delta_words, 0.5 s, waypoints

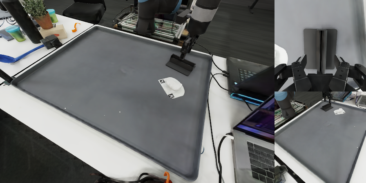R 243 331 478, -1 100 1, 62 0 78, 60. Camera 412, 2 81 59, 100 -2 0

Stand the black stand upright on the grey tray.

R right 1 down 49 away 1 cw 1 close 14
